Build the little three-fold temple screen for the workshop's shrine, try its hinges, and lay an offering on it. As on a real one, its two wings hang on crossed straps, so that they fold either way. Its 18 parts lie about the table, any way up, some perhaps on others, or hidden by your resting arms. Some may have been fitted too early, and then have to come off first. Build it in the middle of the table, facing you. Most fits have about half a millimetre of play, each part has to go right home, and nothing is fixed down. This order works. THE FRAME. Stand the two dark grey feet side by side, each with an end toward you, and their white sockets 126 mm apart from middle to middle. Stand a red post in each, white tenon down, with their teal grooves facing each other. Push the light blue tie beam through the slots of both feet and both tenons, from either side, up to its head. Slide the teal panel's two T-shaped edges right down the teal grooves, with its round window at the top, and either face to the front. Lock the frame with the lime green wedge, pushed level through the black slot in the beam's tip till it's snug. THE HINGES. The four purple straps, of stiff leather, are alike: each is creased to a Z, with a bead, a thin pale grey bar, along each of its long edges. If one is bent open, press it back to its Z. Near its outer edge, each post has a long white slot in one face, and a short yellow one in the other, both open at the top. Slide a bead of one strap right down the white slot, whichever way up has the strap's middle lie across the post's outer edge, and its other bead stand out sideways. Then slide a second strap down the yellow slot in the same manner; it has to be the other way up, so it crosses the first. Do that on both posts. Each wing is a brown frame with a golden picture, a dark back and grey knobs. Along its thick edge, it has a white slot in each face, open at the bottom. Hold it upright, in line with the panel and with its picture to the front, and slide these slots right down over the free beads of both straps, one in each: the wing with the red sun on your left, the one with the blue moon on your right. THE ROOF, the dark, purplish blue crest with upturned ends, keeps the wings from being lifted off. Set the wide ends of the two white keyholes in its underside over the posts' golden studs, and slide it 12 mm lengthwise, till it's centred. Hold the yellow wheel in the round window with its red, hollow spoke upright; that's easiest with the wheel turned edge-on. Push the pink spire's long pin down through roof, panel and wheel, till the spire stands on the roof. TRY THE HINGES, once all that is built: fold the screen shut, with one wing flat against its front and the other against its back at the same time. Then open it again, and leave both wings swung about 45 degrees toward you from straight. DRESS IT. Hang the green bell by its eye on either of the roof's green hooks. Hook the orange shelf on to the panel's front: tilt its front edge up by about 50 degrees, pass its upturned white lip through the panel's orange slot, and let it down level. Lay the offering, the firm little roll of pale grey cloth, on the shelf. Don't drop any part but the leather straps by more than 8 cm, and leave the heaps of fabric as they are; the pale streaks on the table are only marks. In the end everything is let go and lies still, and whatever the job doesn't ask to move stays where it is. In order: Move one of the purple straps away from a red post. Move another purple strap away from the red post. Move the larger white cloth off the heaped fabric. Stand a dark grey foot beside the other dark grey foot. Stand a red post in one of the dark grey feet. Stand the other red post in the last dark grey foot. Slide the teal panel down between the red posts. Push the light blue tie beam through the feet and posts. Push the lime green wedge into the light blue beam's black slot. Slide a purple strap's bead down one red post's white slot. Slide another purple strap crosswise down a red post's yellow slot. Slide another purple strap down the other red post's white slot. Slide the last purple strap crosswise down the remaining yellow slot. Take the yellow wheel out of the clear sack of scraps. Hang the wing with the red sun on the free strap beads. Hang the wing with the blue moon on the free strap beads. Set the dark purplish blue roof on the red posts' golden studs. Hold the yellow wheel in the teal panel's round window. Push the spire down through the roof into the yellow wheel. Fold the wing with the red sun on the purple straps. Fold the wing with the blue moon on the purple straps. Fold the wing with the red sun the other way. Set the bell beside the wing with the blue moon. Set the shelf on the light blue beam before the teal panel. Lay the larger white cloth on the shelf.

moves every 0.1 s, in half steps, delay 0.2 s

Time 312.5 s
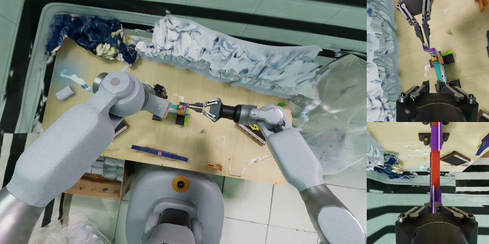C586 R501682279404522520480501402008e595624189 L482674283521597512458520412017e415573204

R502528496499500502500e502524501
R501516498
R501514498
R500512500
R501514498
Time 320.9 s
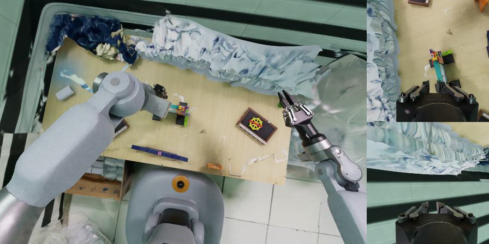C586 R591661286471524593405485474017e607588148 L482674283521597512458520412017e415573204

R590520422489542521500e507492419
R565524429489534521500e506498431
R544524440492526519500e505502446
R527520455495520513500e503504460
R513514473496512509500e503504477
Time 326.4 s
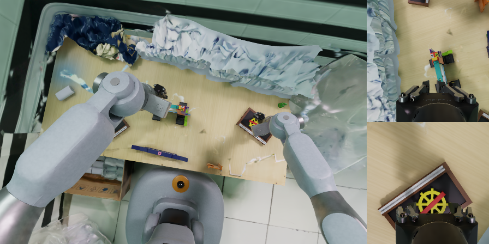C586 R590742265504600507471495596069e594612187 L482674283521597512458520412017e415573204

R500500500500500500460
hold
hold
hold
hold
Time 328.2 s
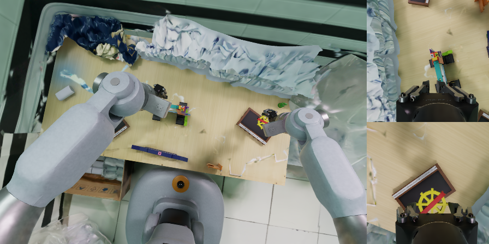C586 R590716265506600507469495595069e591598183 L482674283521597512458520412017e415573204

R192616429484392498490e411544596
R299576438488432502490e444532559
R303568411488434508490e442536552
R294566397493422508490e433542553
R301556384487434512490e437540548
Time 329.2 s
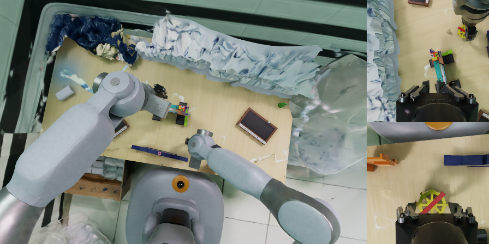C586 R513742240501600498404501526069e571609203 L482674283521597512458520412017e415573204

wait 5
R500502500
R500510500
R500514500
R500512500e513526501
R501510503e515528500
R498510499
R500510500
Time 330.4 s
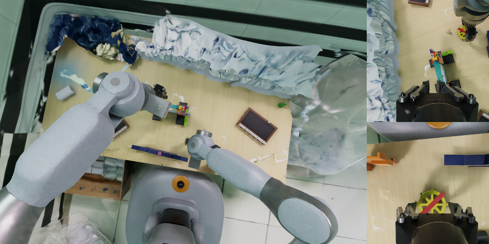C586 R512744240501600499403501526069e572612203 L482674283521597512458520412017e415573204

R501508503
R501506503
R501504503e512520498
R502504501e514522497
R500506500
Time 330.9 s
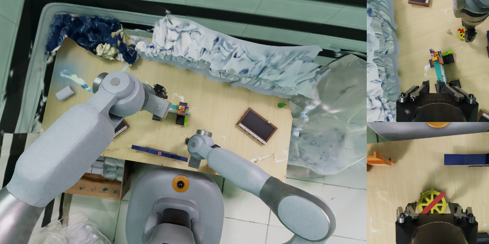C586 R513746240501600499403501526069e573614203 L482674283521597512458520412017e415573204

hold
hold
hold
hold
R500500500501500498516
R500500500500500500516
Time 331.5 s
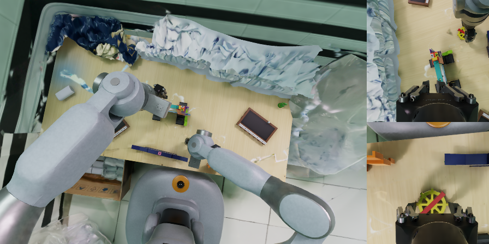C586 R513747240500600499404501526069e574617203 L482674283521597512458520412017e415573204

R498498499499500502513
R498496499
R498464499
R498432499e520470482
R498448506e516480487
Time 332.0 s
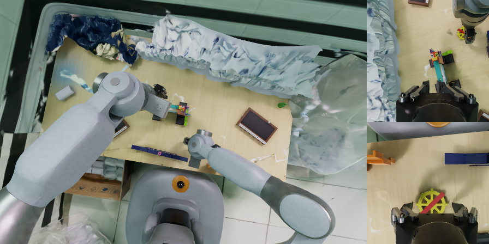C586 R513745240500600498404501527083e575616202 L482674283521597512458520412017e415573204

R497480503
R500498496
hold
hold
hold
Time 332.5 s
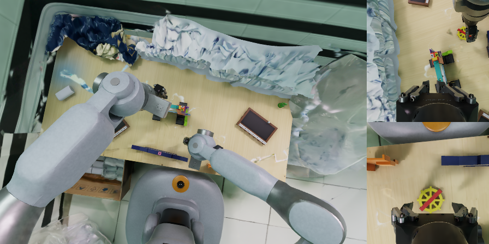C586 R512738240500600499404500527083e575611201 L482674283521597512458520412017e415573204

hold
hold
R516486509496504494500e486480503
R540456525491512485500e459444505
R545444544494514483500e451434504
R527464539502506490500e473462502
R511490515
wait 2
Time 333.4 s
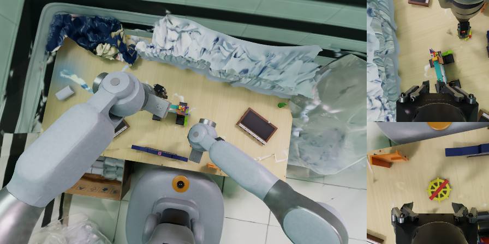C586 R519730245508599493406510533083e570603201 L482674283521597512458520412017e415573204

hold
R499502502500504500500e500500500
R502504501498514504500e503496497
R508506501500526506500e509492493
R519508506501540509500e513488488
R525508508500552511500e519486486
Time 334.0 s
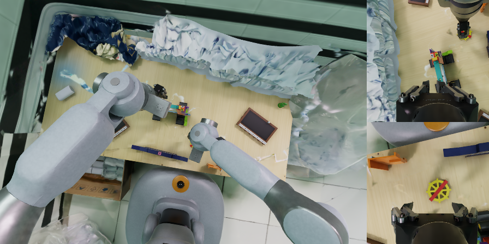C586 R519731245505600492410508542083e571603200 L482674283521597512458520412017e415573204

R537508515500560511500e520486482
R550508527503568510500e523484481
R569508537504574506500e524484479
R585506541506578502500e524484477
R604506542506580500500e525484476
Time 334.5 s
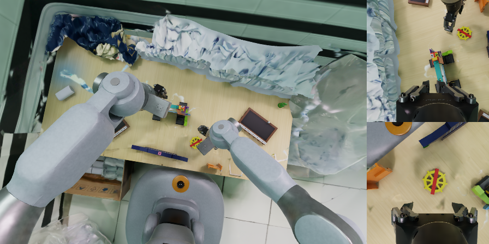C586 R528733248489599495447499585083e576599196 L482674283521597512458520412017e415573204

R619506537505580498500e525484476
R635504529505580493500e525486476
R638502517504576491500e523486475
R637502504503570488500e522488477
R629500492501564487500e520490478
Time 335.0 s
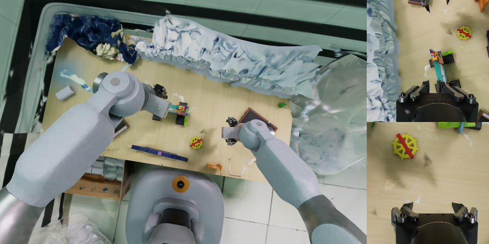C586 R557734256492599507518494598083e582595190 L482674283521597512458520412017e415573204

R613500481497554490500e516490481
R594498480497544492500e513492484
R571498484499532493500e509494489
R543498489500518496500e506496491
R517498494499508497500e503498497
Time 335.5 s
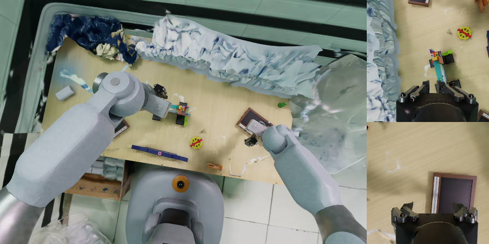C586 R583735252504600507559492581083e586593186 L482674283521597512458520412017e415573204

R504498500
hold
hold
hold
R501508503502500501460
R501516503502500501460
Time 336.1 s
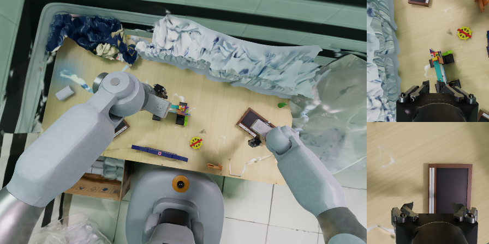C586 R585734251505600506561492579083e587593185 L482674283521597512458520412017e415573204

R501514498500500500460e487502512
R500506500500500500479e485496511
R504510502498500499491
R504518502
R501522498
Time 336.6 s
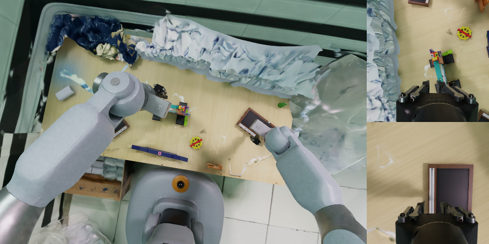C586 R586737251505600507561491579033e585594187 L482674283521597512458520412017e415573204

R498514499e481500516
R497512501e476496516
R506510500
R504512500
R502512501
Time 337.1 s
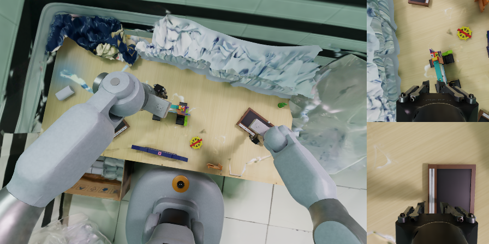C586 R586740251504600507561492579033e582595190 L482674283521597512458520412017e415573204

R500512500
R500512500e484500513
R498508499e482498512
R503504499501500498467
R503502499501500498467
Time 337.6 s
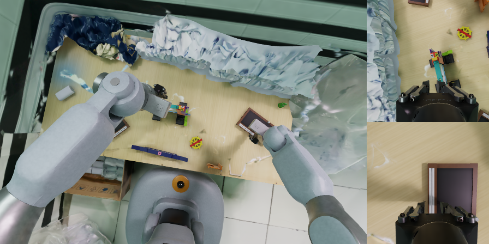C586 R585743252504600507561492579033e581596191 L482674283521597512458520412017e415573204

R499502497500500500480
R499502497500500500482
R499502497498500499482
R499502497498500499482
hold
hold
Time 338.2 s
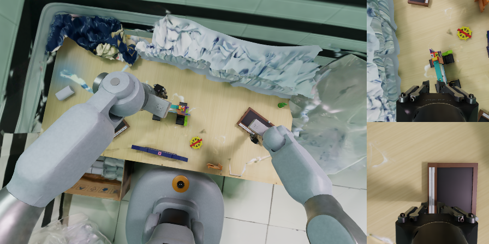C586 R586743252505600507561491578020e580594191 L482674283521597512458520412017e415573204

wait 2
R500464500e499476487
R499396502e497430460
R502372512e495416448
R506420517507500499490e496450466
R504476506
R502496501
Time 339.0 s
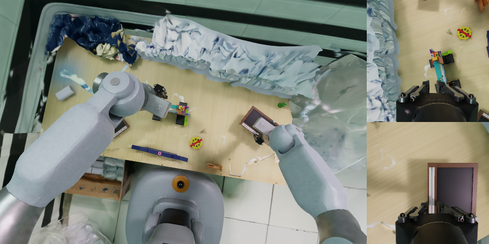C586 R585726252505600507562492578020e579586186 L482674283521597512458520412017e415573204

R501496503
R502496505
R502494505
R502496505
R501498503
hold
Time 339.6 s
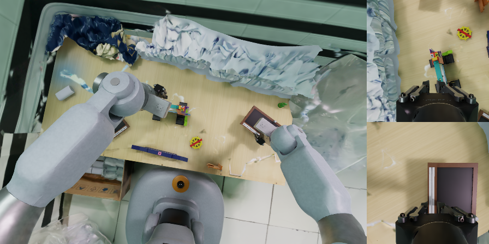C586 R586726251505600507562491578020e579584185 L482674283521597512458520412017e415573204

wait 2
R477496508501494507490e503500497
R417482523504478523490e513500490
R348454533508458540490e523502481
R299418533514440551490e532502474
R286384512515426554490e536502469
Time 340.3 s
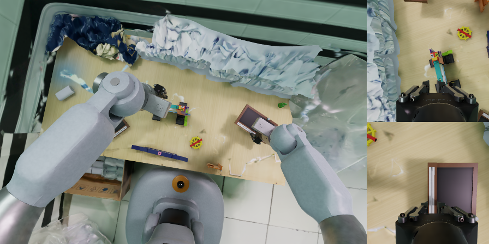C586 R570722255488599508549498587020e582585183 L482674283521597512458520412017e415573204

R307364482515416549490e539506468
R352358461516416539490e537508468
R402372454519424527490e534506469
R445402460517440516490e526506474
R474442474510464506490e515504484
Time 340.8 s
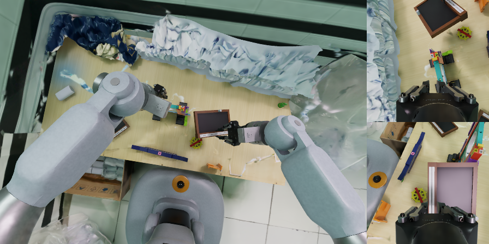C586 R527691250449586495478492597020e590586176 L482674283521597512458520412017e415573204

R489476491506486502490e507502494
R496494498
hold
hold
hold
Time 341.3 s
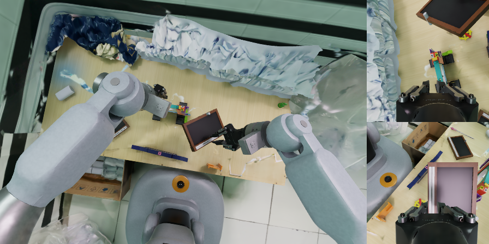C586 R524684247448585491463487592020e593587174 L482674283521597512458520412017e415573204

R494508500e500504504
R487524499e497510512
R486532497e497512514
R491520494e498508510
R497506497
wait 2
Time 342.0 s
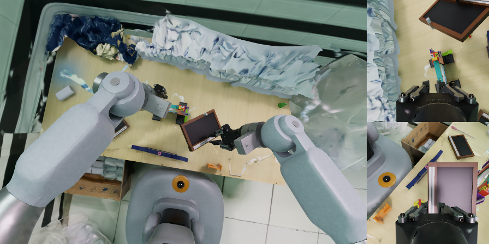C586 R522687247448585492463486592020e593588175 L482674283521597512458520412017e414572203

hold
L497492501504504500500e492494493
L488468504517512496500e468482472
L483436500532524491500e435468441
L490408483542534487500e411464416
L513394451548544483500e397470398
L538390416550552479500e394484388
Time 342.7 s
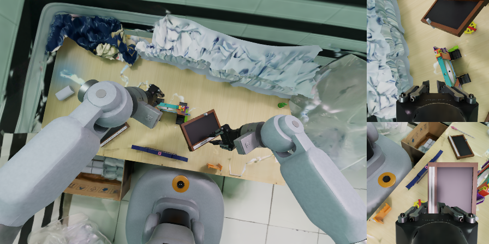C586 R522687246448585492463486592020e593588175 L480663284530591528446541426017e403569193

L558396383544554477500e400500390
L562412368537552478500e412512404
L554436377529544482500e433518425
L535466415515528489500e461514454
L513490462506510496500e483506482
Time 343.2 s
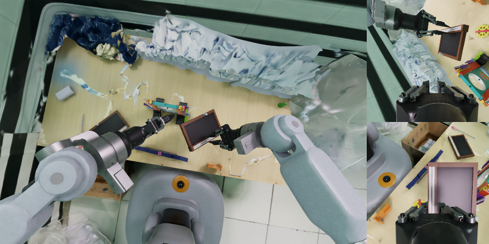C586 R522688246448585491463487592020e593588175 L493637258562568539435573477017e382567171

L501498492
hold
hold
hold
L498514504e498504506
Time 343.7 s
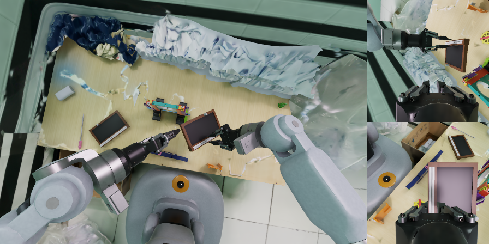C586 R522688246448585491463487592020e593588175 L494636253565566538436574482017e377570167

L495552507e489518521
L495600502500498496500e479538541
L497632486499500491500e471554551
L505642461499504491500e466564551
L514628443503506488500e468568547
L522600429504510484500e470564537
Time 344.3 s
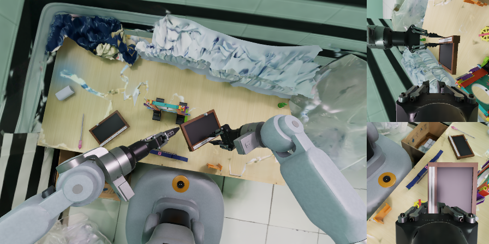C586 R522688246448585491463487592020e593588175 L494658253568560541440579486017e372579174

L520572428502510486500e477554525
L514542450499506491500e485534516
L508518475e495514507
L502504494
hold
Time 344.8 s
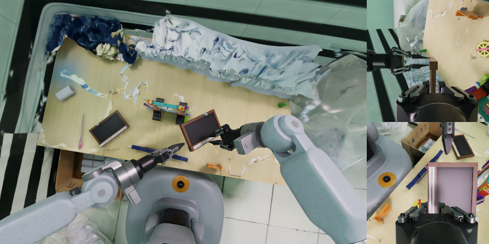C586 R522688246448585491463487592020e593588175 L498673241576552539447584492017e367590181

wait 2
L506504502498500499509
L511510505499500497509
L520516510500500500506
L523518512
L525516512
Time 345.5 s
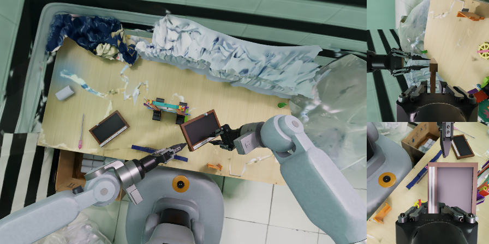C586 R522688246448585491463487592020e593588175 L500675242577551539448585491026e369590184

L521514511
L516512509
L509506506
L507506505
L509506506
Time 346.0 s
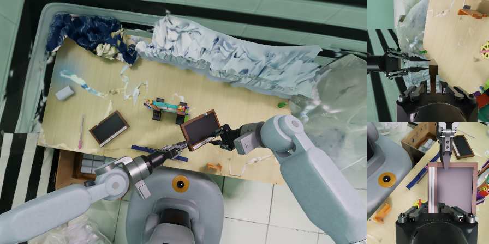C586 R522688246448585491463487592020e593588175 L504678244577552538447585491026e375589191

L509506506
L509504506
L509504506
L509506504
L507504503
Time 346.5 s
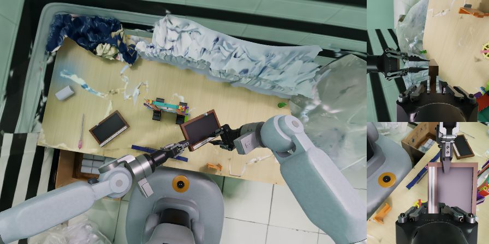C586 R522688246448585491463487592020e593588175 L507679245577552539447585492026e377589194

L504502502500500500475
L501500503500500500475
L499500502500500500485
L499500502500500500489
L499500502500500500489
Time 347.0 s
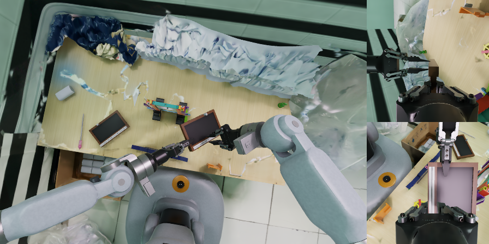C586 R522688246448585491463487592020e593588175 L507680245577552538447585491012e378589195

L499500502500500500489
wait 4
R500500500500500500514
R500500500500500500513
R502498501500500500511
R502496501
R518468503
R536442508
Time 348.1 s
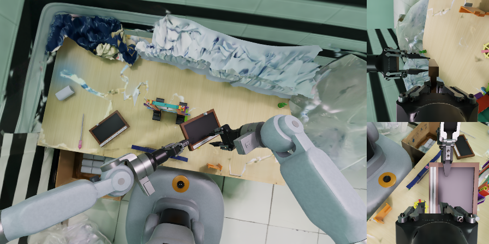C586 R522688246448585491463487592032e593588175 L507680246576552539447585491012e378589195

R527454513
R509482510
hold
hold
hold
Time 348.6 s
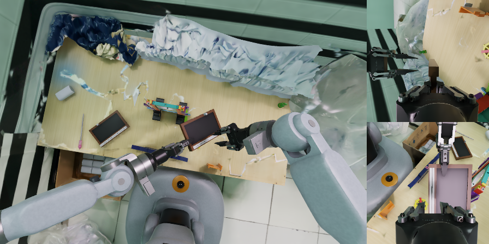C586 R526680247448585491463487592032e594586172 L507680246577552538447585491012e378588194

L495496511499496502490e501496498
L479486541500488506490e503484488
L457466580499480513490e504466474
L437438608498472516490e505454461
L425406616497466514490e505444446
L421372608494462510490e507440436
L422346585491464505490e506440427
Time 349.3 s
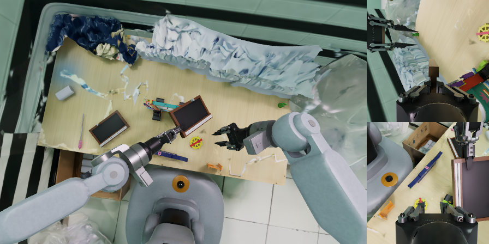C586 R526680247448585491463487592032e594586172 L495671264561562549441577475012e379580187

L435322558492468499490e505444420
L446318528491474494490e505452418
L463324500493482491490e504460422
L474344485496488490490e503470430
L483378478497492492490e503480445
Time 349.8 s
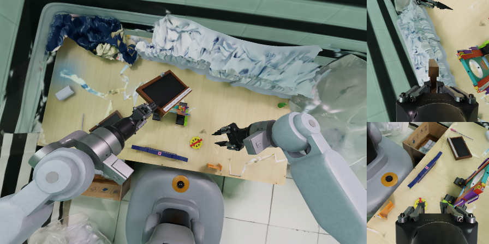C586 R526680247448585491463487592032e594586172 L479631274547569555451572451012e380568170

L491424485500496496490e503488467
L498466495e501496487
L500492500
hold
hold
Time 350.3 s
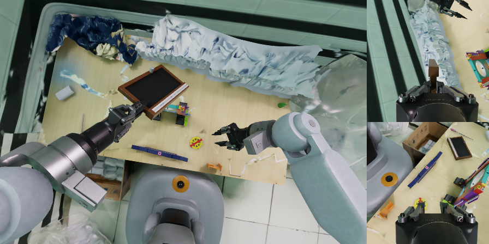C586 R526680247448585491463487592032e594586172 L477615271548568556456573448012e382564161

hold
L491510507493496501490e509496506
L468542526481488505490e528486522
L435582549465476512490e556474542
L409612560451466519490e583470566
L396616559446462521490e606474584
L399608552447462524490e621486595
